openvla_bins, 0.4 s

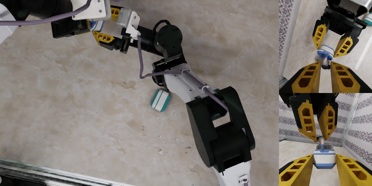R -101 -173 670, -95 -30 -9, 30 -95 4, 44. L -129 -174 629, 34 -6 94, 15 99 1, 16. Camera 769, 0 -23 -97

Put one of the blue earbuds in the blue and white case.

128 128 127 129 127 127 0 130 129 134 126 126 123 35
